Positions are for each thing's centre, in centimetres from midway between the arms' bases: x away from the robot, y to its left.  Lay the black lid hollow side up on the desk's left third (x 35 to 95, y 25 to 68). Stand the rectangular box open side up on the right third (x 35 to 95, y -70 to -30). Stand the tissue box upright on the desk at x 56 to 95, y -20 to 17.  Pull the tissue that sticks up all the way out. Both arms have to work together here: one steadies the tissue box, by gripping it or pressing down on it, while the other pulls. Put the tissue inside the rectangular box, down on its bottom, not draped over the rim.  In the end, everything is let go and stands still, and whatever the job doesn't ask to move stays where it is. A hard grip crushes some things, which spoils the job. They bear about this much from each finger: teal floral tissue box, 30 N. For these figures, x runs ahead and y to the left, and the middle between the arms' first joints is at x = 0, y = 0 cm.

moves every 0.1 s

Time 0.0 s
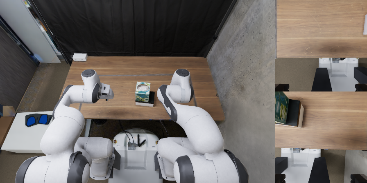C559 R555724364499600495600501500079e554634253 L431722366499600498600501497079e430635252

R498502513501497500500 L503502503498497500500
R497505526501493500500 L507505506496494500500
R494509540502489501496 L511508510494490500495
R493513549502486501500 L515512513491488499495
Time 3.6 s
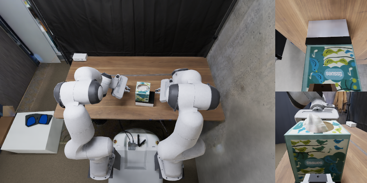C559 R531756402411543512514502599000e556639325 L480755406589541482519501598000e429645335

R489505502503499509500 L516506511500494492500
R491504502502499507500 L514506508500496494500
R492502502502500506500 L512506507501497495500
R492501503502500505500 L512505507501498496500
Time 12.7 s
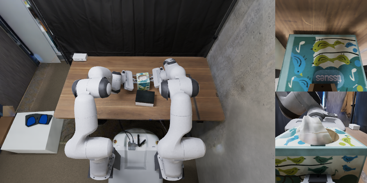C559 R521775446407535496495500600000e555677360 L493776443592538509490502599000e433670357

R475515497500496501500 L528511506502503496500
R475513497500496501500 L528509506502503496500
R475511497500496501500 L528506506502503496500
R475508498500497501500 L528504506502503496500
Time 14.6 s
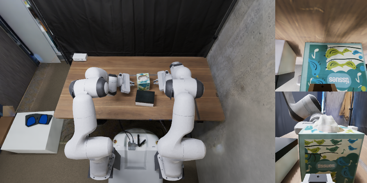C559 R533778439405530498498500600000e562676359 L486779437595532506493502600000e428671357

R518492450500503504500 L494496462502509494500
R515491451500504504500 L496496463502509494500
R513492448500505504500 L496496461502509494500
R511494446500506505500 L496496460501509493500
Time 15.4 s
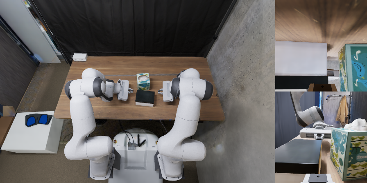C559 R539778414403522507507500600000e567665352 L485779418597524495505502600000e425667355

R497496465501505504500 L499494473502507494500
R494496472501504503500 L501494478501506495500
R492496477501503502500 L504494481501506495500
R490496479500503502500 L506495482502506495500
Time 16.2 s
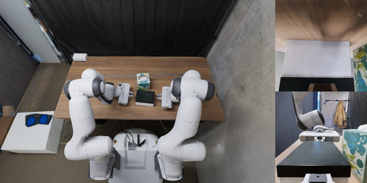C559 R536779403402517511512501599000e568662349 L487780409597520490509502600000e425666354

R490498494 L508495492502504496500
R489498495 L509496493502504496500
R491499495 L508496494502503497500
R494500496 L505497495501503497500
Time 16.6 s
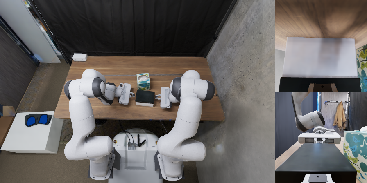C559 R533779402402516511512501599000e567661349 L489779408598519489511502599000e425666354

R497500496 L503497496501502497500
R498500497 L502498497501502498500
R498500497 L502498497502502498500
R498500497 L502497497502502498500
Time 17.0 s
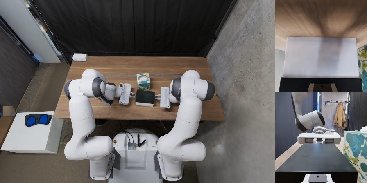C559 R533779402402516512512501599000e567661349 L489779408598519489511501599000e425666354

R498500497 L502498497501502498500
R498500497 L501498498
L499498498
L498499499
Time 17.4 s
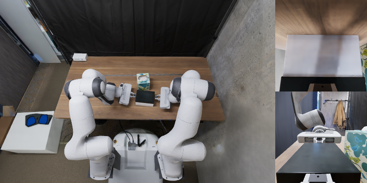C559 R533779401402518512513501599000e567660348 L490779407598518488512501599000e425666354

hold
hold
hold
hold
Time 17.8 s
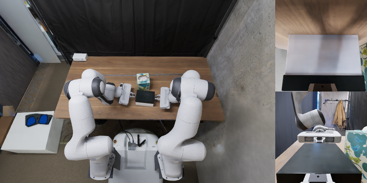C559 R532778401402518512513500599000e566660348 L489778407598517487513501599000e424666354

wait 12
R499501502 L502502501
R498501502 L504502501
R492501503 L510502501
R487501504 L515502500501499500500
R482502504 L521502500
R478502504 L524502501
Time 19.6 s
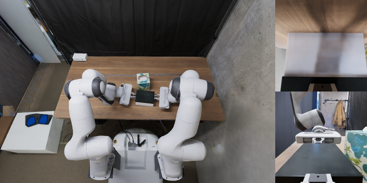C559 R531778402402518513513500599000e566660348 L491778406598517487513501599000e425666355

R476501503 L526502501
R473501503 L529502500
R473501502 L529502499
R473500501 L529501498
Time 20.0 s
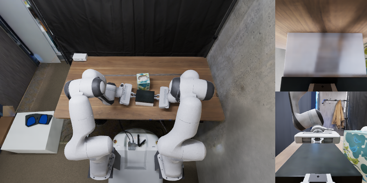C559 R531778403403518514514500599000e566660348 L491778407598517488512500599000e425666355

R473495501 L529496497
R473489500 L529490497
R473480500 L529481497
R473470499500497501500 L529471497
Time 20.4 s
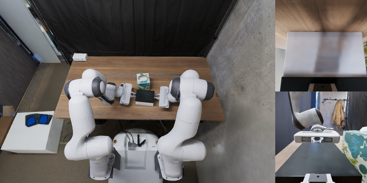C559 R531778403403519515515499599000e565659348 L491777408598517488512500599000e425665354

R472465498499497502500 L529466495
R472462496498497502500 L529463493
R472470494497497502500 L528470491
R472478492497497502500 L528478489
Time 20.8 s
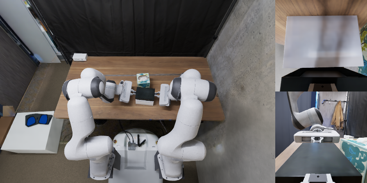C559 R531771405403519516515497599000e565655344 L491771409598518489512497599000e425661351

R472485491496496502500 L528486488497500499500
R472489492496496502500 L529490488497500499500
R472491493496496502500 L529491489497500499500
R472490493496496502500 L529491490497500499500
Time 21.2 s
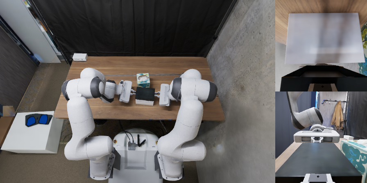C559 R531770404403519516516497599000e565653343 L491770409598519489512498599000e425660350

R472490494496496502500 L529491490497500499500
R472490494496496502500 L529491490497500499500
R471481494492496504500 L528482490492500498500
R470472494487496506500 L527472491487500497500
R467461494481496509500 L525461490480499496500
R464452492477495512500 L522452489476499494500
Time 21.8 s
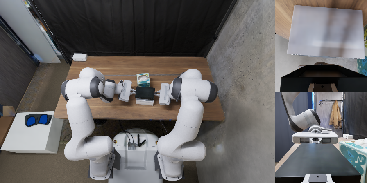C559 R531766405403518516517507598000e564652342 L490766409598516489510509599000e425658349

R460449489474495513500 L518449487473499494500
R457450487472494514500 L515450485472499494500
R453454485471494513500 L512453483472498494500
R450457484471494513500 L509457482471498494500
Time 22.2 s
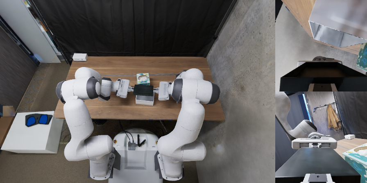C559 R527755406401511513516532593000e564648337 L486755409599509489508534594000e422654345

R447461483471495513500 L506460482471497494500
R444463484471496513500 L504463482471496494500
R442466484471496512500 L501466482472495494500
R440468483471496511500 L498468482472494494500
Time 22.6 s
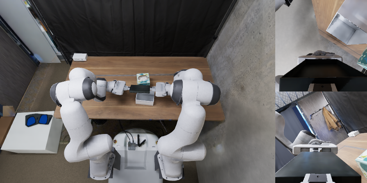C559 R519747405401503512512556582000e562645334 L478748407600502493505557582000e419650340

R437471483471496511500 L496470482472493494500
R436472482472496510500 L494472482472493495500
R435474482472497509500 L492474481472492495500
R434476481472497508500 L491476482472492495500
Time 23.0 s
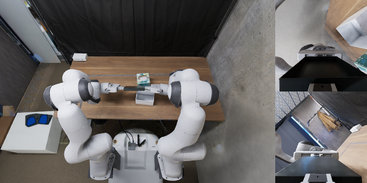C559 R508742405401497514507576564000e559643332 L468743405600497502501577564000e416646335

R432480480472497507500 L489479482472491495500
R431483479471496505500 L488481483473491495500
R430486478471496504500 L486484483473491495500
R429487477472496504500 L486486484473491495500
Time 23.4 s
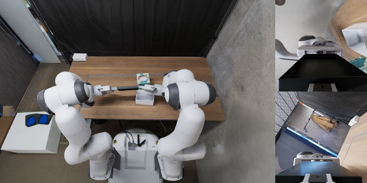C559 R495740404402495518503591542000e554642330 L455740401599496513498591542000e414642329

R429489477472496503500 L485488485473490495500
R429490477472496503500 L485490485474490495500
R429491477472496502500 L485492485474490495500
R429492477472496501500 L485494485474491495500
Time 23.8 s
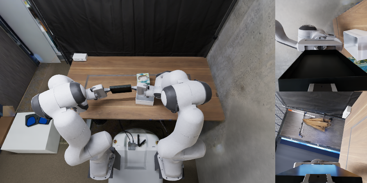C559 R482740403402498521501598517000e550641328 L441739399597498526497599517000e411640324

R429494477473497501500 L485497486474491495500
R429495478473497500500 L484500486473491496500
R429498479473497500500 L485504486473492497500
R429500481473497499500 L485506486473493498500
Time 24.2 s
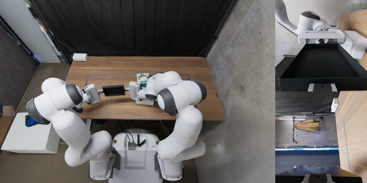C559 R468742400403504524502600492000e545640327 L427741396592502538501600491000e409639320

R429502483473497499500 L485509485473494498500
R429504485472498499500 L485510485473494498500
R430507487472498499500 L486513486472495498500
R430510489472499498500 L487515486472495498500
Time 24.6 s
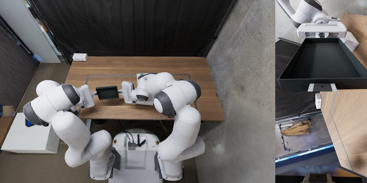C559 R455746397404515524506594466000e540641327 L414745393588512546505594466000e407638318

R431514491472499498500 L488517488472496499500
R432515492472500498500 L488518490472496499500
R433517492472500498500 L489519492472496498500
R434519493473501497500 L490521494472497498500
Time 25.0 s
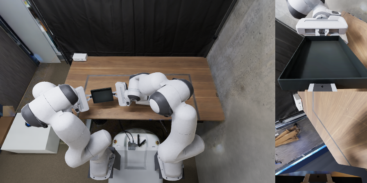C559 R444752396406527522510582443000e535645330 L403751390584525549509582443000e405638317

R436521493473501496500 L492525496472497498500
R437522493472501496500 L493528498472498498500
R440524493472501496500 L495531501472498497500
R442524493472500496500 L497533502471499497500
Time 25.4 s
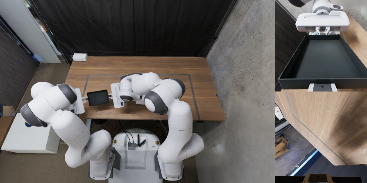C559 R435761395410540518513563424000e529650334 L394758388580538546514564424000e403640319

R445526494472500495500 L500536504471499497500
R448526495472501495500 L502537505470500498500
R452527496473501495500 L506539506470500498500
R455528496473501495500 L509539507470501499500
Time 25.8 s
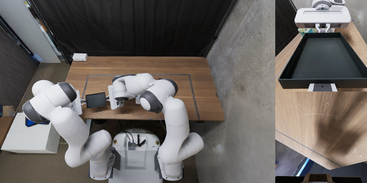C559 R429771394415553508516540410000e523658340 L387768387578550537517541410000e400644324

R459530496472501494500 L513541507470501499500
R461531496472502494500 L516543507470501499500
R464531497474502494500 L519545507472501499500
R466529497477501496500 L521544506475501499500
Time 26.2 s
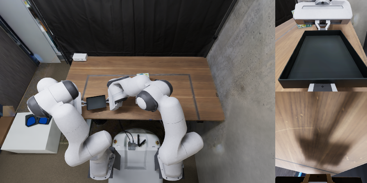C559 R427783394421562496517515403000e519666344 L385779387577559524518516403000e399650332

R467519497483501498500 L522535506482502498500
R468512496487500501500 L523531506487502498500
R468506496490499503500 L523526505490502498500
R468502496492499504500 L523523505491502498500
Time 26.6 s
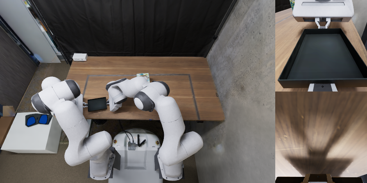C559 R427791394425565492515505401000e516671346 L385788387577562518518505402000e397655338

R468497496493499504500 L523518505493502498500
R468496495494498505500 L524515505495502498500e512511518
R468495495494498505500 L524513505496502498500e513509517
R469495495495498506500 L525512506497502498500
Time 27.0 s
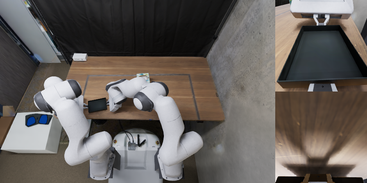C559 R426793395425566491515503401000e515674347 L384792386576563515518502402000e397659341

R470496495495498506500 L525511508498502497500
R470497495495498506500 L526511508498501497500
R470498495496498506500 L525511508499501497500
R470496495496498506500 L525509508499500497500
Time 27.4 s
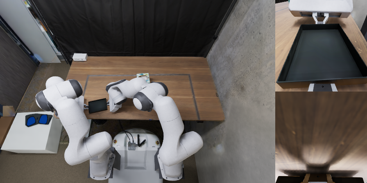C559 R426796394425566491514502401000e515675347 L384795386576564513517500401000e397661342

R470493495496498506500 L525506508500500497500
R470491496496498506500 L525503509500500497500
R470490495497498506500 L526502509500500497500
R470490495497498506500 L526502509500500497500
R470490495497498506500 L526502509500500497500
R470490495497498506500 L526502509500500497500
R470490495496498506500 L526502509500500497500
R471490495496498506500 L526502509500500497500
R477491496496498506500 L520502507500500497500
R482493497496497506500 L514501506500500497500
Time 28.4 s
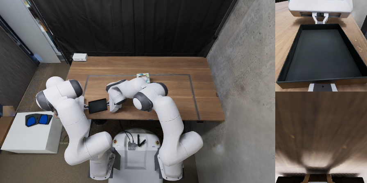C559 R426796395425566491514502401000e515676348 L384796386576564513517500401000e397661343

R492492499497497506500 L505497505500500497500
R502491501497498505500 L496494503501500497500
R515485506497498503514 L495484506503502496500
R527478511498498501506 L493474508505503497500
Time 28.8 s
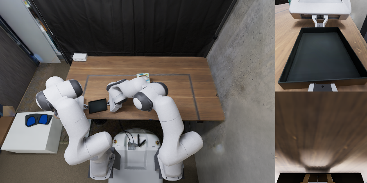C559 R427796395424565490515501401005e516675348 L384794387578562513516500401000e397661343

R527478510498498501505 L493476507504503498500
R536470514499498498500 L503465512508504498500e512484492
R543464516498498495508 L515455517511506497500e517477488
R545462516498498493516 L526453521513507497500
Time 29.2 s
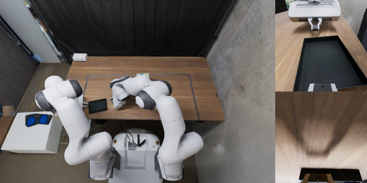C559 R436790402426567491516504401005e519670347 L385787390581558512511506401000e398659342

R545462515498498492515 L534454523513507498500
R541465511497498492506 L537460521512506498500
R538470508497498492511 L542466519512504498500
R536473507497499493511 L544471518512503497500
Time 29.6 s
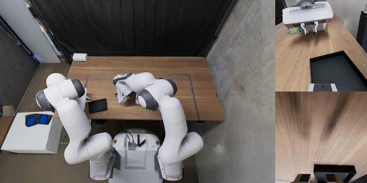C559 R447782409432573491517504402022e523663344 L395778396583555511502516401000e403654339

R534476507497499493507 L544475517512502497500
R533477506497499493511 L545478517511502497500
R532477507497499493511 L546481518511502498500
R531478506497499493507 L545483518510502499500
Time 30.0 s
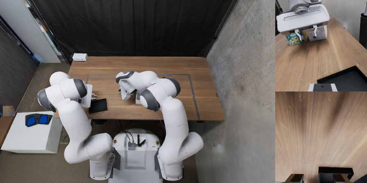C559 R455777413437577492518504402035e526659341 L408773401586550510497524403000e407651338

R531478506497499494510 L546484518510501499500
R530477506497500493510 L546486518510501500500
R530478505497500493507 L545487518510501500500
R530477505497500493510 L545487518510501500500
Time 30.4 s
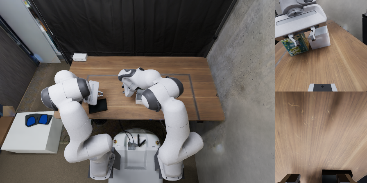C559 R463772418441581493518504402045e528655340 L422770406588547509493532405000e412650339

R530476505497499493510 L544487518510500500500
R529476505497499493507 L543487518510500500500
R530475505497500493508 L543487518510500501500
R530474506497500493508 L543486518509501501500
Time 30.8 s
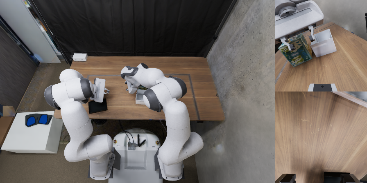C559 R471766422446584493519504402056e530652337 L435768411590544509490539409000e415650339

R530475506497500493506 L542485518509501501500
R531475507497500492505 L542484520509501500500
R531475508497500492505 L542483522510500500500
R530476509498500492505 L541484523510500500500
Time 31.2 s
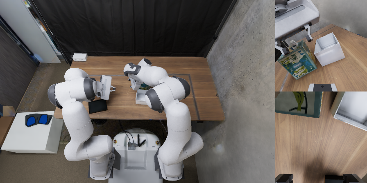C559 R480760426452587493520504402061e532649335 L448764416591541508487546412000e419649340

R529478510498500492500 L542484523510500500500
R529480511498501492500 L542485523509501500500
R529482511498501492500 L541485523509501500500
R529485512498501492500 L542487524509500500500
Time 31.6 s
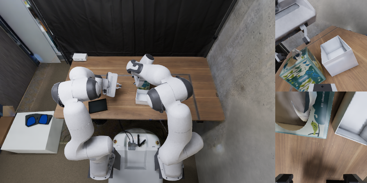C559 R488755430457590495521504402061e534648334 L461760420592539507484552416000e423649340

R529488512498500492500 L543489525509500500500
R528490512497500492500 L543492524508500500500
R528494512497501493500 L544495525508500500500
R528497512497501493500 L544498525507500499500
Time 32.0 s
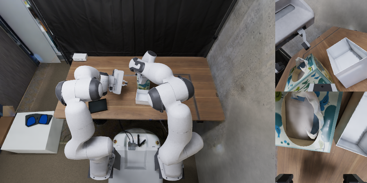C559 R495752434463593495522504402061e535648334 L474757425593537506482558421000e427650341

R528500513498501493500 L544500526507500499500
R527503513498501492500 L543502526507499499500
R525506513498501493500 L541503525506499500500
R522507512497501493500 L536503523505498500500
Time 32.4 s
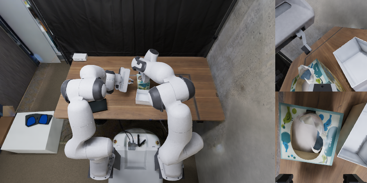C559 R502752437468595496522504403061e536648335 L487756429593535505480562424000e431652344

R519508511497501494500 L531503521505498500500
R514506508497501495500 L521502517504497500500
R512506507497502496500 L517502516503497500500
R511505506497502496500 L514502514503497500500
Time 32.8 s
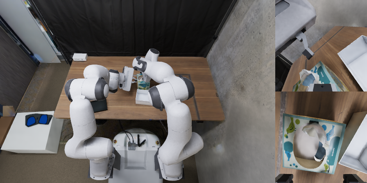C559 R505753439470595497523504403061e536649336 L493757432594535504480564426000e433655346

R512505506497502496500 L514502514503497500500
R512505506497502496500 L514501513503497500500
R511505506497501497500 L514501513503497500500
R511505505497501497500 L514501512503497500500
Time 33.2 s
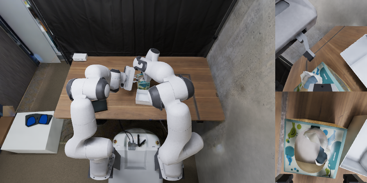C559 R507754440472596497523504403061e536650337 L496757433594534504479565427000e434656347

R510504505497501497500 L514501512502497500500
R510504504497501497500 L513501512502496500500
R509504504496501497500 L510501511502496500500
R508503503496501497500 L507501510502496501500
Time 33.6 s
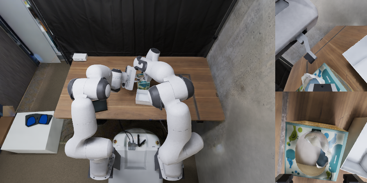C559 R508754441472596497523503403061e536650337 L499757434594534504479565427000e435657348

R507503502497501497500 L505501509502496501500
R507503502497501497500 L504500508502496501500
R506503502497502498500 L504500508502496500500
R506503502497502498500 L504500508502496500500
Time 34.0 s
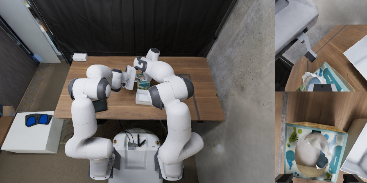C559 R508754441473596496523502403061e536650338 L499757435594534505480566427000e435657348

R505502502497501498500 L504500506
R503502501 L503500504
L502500502
hold
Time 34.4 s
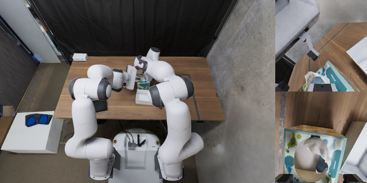C559 R510755442475597494522500402061e537651339 L500757436594534508482567428000e436657348

R498500499
hold
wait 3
R501504499 L499505499
R501510499 L499510499
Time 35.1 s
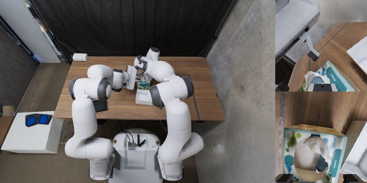C559 R509755442475597494522500402061e537652339 L500758436594534508482567428000e436658348

R501518498500500500496 L499517498
R501525497 L500522498
R501526498501500501495 L500522498
R500526499 L500521499
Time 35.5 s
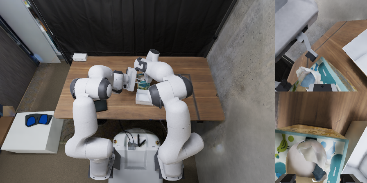C559 R510761441475597492522497402054e536653341 L500762435594534508482567428000e436660350

R500520500503499501500 L500516499
R500514500504499501500 L500517498
R500508500504499502460 L500517498
R500504500504499502460 L500517498
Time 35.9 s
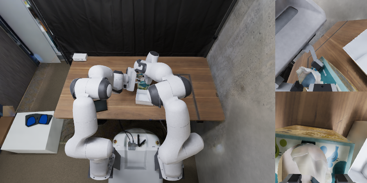C559 R510765441476597492521497402029e536655342 L500762436594534508482567428000e436660350

R500503500503499502460 L500517498
R500502500503499502482 L500517498
R500502500503499502495 L500517498
R500502499503499502495 L500517498
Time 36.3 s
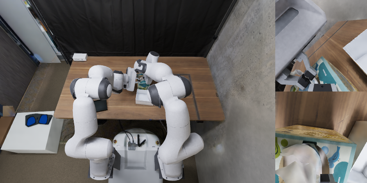C559 R510765441475597493522498402005e536655342 L500762436594534509482567428000e436660350

R500502498 L500517498
R500494498 L500517498
R500488498 L500517498
R500478498 L500517498
